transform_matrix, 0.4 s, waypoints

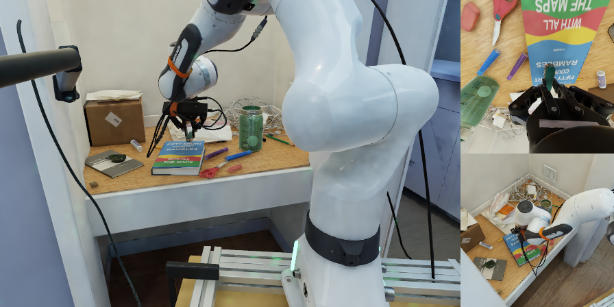R 635 406 85, 29 2 -96, -5 100 1, 23. Camera -465 144 482, 92 9 -39, 10 -99 0
matrix: -0.955 -0.049 0.291 0.635 -0.044 0.999 0.025 0.406 -0.292 0.011 -0.956 0.085; gripper: 0.023

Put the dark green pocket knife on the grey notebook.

matrix: -0.854 -0.447 0.268 0.543 -0.425 0.895 0.137 0.538 -0.300 0.003 -0.954 0.103; gripper: 0.000
